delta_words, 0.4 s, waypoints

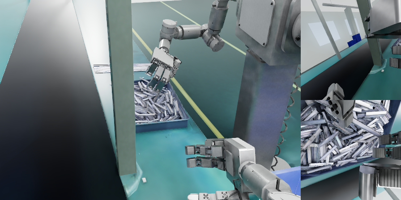R 29 586 1174, -28 96 -9, 51 23 83, 66, tips -58 -53 144, -82 -139 145, -47 -137 136, -5 -90 64. L 100 502 524, -94 33 -8, -9 -1 100, 128, tips -61 48 147, -94 190 126, -73 218 119, -11 105 32. Camera 710, 0 49 87, 100 0 0

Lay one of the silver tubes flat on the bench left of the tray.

R right 5 up 5 near 112 tipnear 19 cw 22 tipleft 1 close 2i500500500m500500500r500500500 L right 0 open 1t500500500m500500500
